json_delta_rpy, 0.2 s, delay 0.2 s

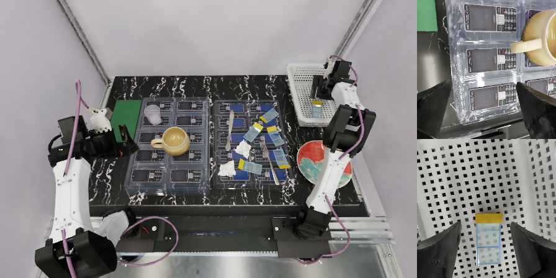R 580 -499 65, 66 -17 -73, -18 -98 7, 63. L 242 316 180, 65 -27 -71, -4 -95 32, 84. Camera -122 9 856, 51 2 -86, 1 -100 -2

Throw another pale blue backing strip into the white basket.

{"right": {"position": {"x": 0.6, "y": -0.2, "z": -0.3}, "grip": 0.75}}
